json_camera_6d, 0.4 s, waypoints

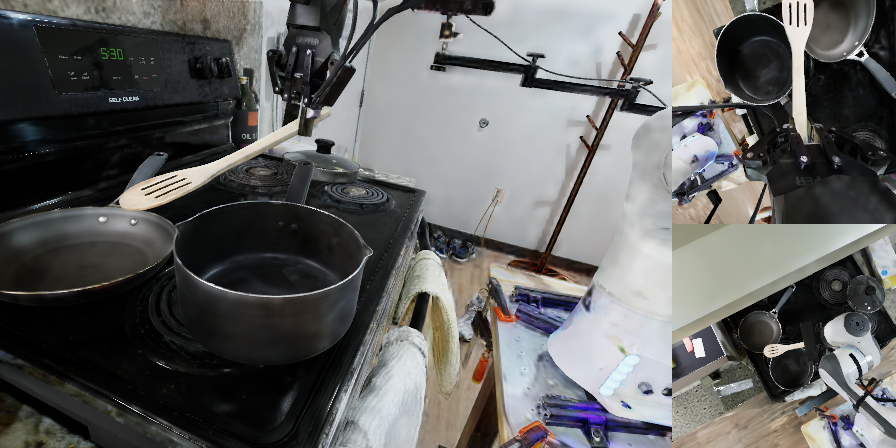R -52 -136 480, -21 92 32, -78 -36 51, 25. Camera 295, 12 -89 -43
{"arm": {"position": [-0.052, -0.136, 0.480], "rotation": [-0.585, 0.148, -0.797, -0.784, -0.356, 0.509], "gripper": 0.025}}

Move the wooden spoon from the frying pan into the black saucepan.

{"arm": {"position": [0.033, -0.122, 0.476], "rotation": [-0.592, 0.173, -0.787, -0.782, -0.359, 0.509], "gripper": 0.000}}
